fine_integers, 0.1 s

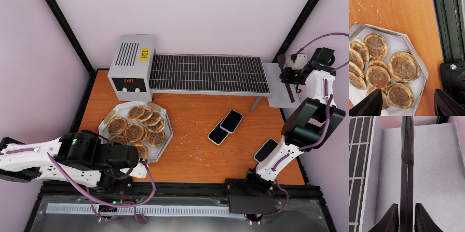R 467 -491 217, 69 4 -72, -5 -99 -11, 14. L 47 170 223, 27 -23 -93, -91 24 -33, 50. Camera -147 1 851, 52 2 -85, 2 -100 -2
46727,-49116,21658,-28389,1397,-11363,1413,4679,17029,22322,-18029,24112,-5482,4983

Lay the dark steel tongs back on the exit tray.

49061,-51089,19460,-29233,1292,-12365,0,4684,17020,22348,-18031,24111,-5496,4991
